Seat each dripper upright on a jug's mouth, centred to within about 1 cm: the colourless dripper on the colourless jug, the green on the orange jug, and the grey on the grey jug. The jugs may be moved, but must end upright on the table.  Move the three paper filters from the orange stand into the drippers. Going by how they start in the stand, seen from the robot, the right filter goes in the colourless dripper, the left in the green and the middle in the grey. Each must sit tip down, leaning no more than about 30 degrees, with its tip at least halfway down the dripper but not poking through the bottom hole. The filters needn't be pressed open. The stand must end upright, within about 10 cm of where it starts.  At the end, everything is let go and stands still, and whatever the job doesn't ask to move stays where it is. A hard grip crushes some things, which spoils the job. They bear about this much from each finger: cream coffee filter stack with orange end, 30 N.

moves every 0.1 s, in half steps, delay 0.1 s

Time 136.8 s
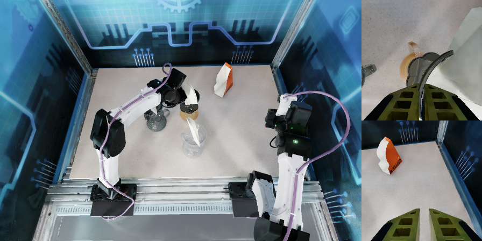C560 R592668354518556580598499479010 L500695394529587540587459526005

L503494500
L502496499
L500496500
L500496500
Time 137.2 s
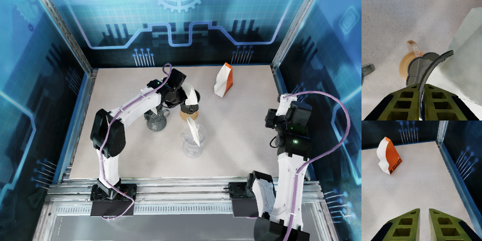C560 R592668354518556580598499479010 L500695394530587540588458525005

L499496498
L499496498
hold
L499496498
L499496498
L500496500
L500496500
L500496500
L500496500
L500496500
L500496500
L500496500500500500517
L500496500500500500517
L500496500500500500513
L500496500
L500496500
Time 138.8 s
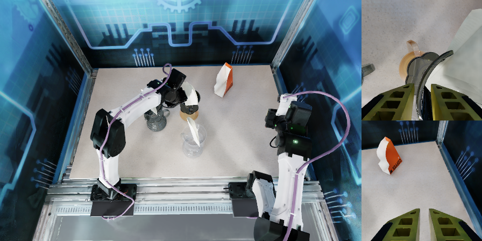C560 R592668354518556580598499479010 L500695394530587540588458525020

L500496500
L494482492
L489468486
L484454477
L479442471
L470422467
L461410465
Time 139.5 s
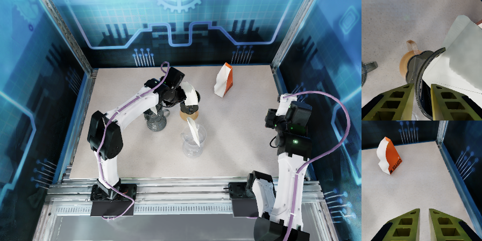C560 R592668354518556580598499479010 L499689392531586541587457524020

L445394478495498504510
L431386489494498505510
L440404474491500508514
L454434450488504510510
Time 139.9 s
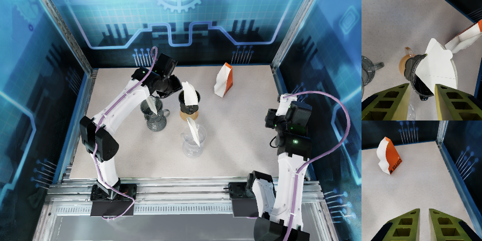C560 R592668354518556580598499479010 L493668393533582546585452524032

L479496434483506514505
L493522438482506512500
L500526450488504510500
L507530455489504509500
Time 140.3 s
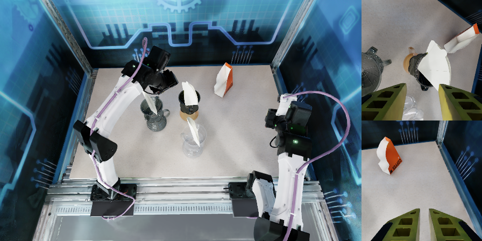C560 R592668354518556580598499479010 L489662389532584544585455525039

L508530460491502508500
L506526466492500506500
L507520471495500504500
L505516478
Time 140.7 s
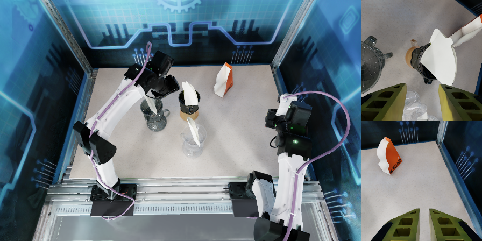C560 R592668354518556580598499479010 L491666385531586540587457524039

L504510483
L505504491
L505502493
L503504495
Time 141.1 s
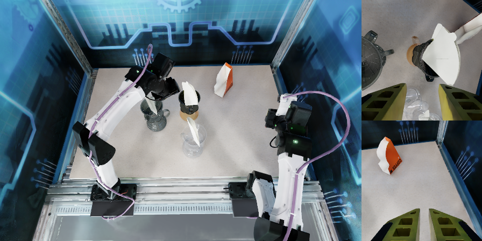C560 R592668354518556580598499479010 L491667383531587539587458525039

L505504493
L502504496
L499502498
L496500501
L496500501
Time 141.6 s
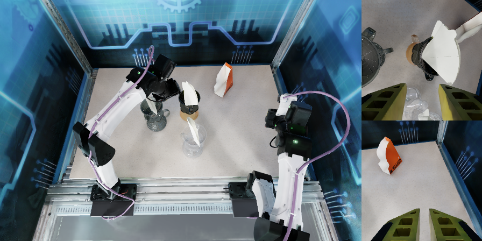C560 R592668354518556580598499479010 L492667382530587539587458525039

hold
hold
hold
hold
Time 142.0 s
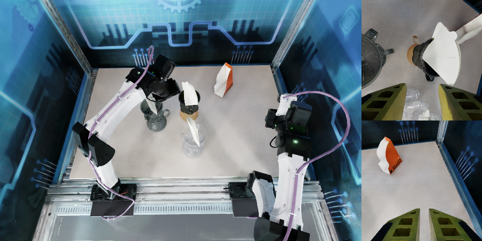C560 R592668354518556580598499479010 L491667382530587540587458525039

hold
hold
hold
hold
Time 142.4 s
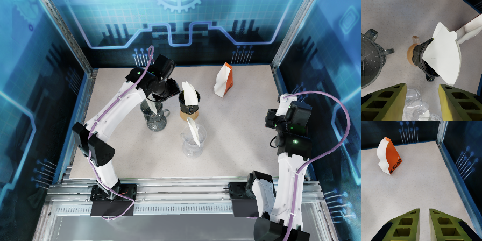C560 R592668354518556580598499479010 L491667382530587540587458525039

hold
hold
hold
hold
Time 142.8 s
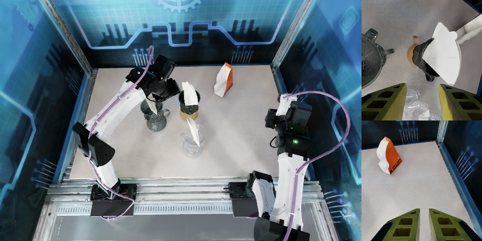C560 R592668354518556580598499479010 L491667382530587540587458525039

hold
hold
hold
hold
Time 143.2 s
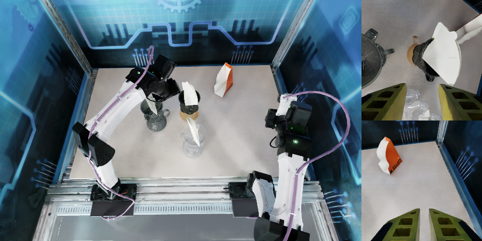C560 R592668354518556580598499479010 L491667382530587540587458525039

done
